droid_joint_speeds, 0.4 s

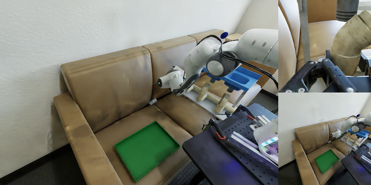R joints 9 93 -12 -56 -69 104 -36, 625 -236 177, -2 -99 -17, -100 2 2, 49. Camera 29 642 820, 64 -40 -66, -47 -88 7

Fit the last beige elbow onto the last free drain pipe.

[0.03, -0.17, -0.02, -0.46, -0.44, 0.29, 0.34, 0.90]
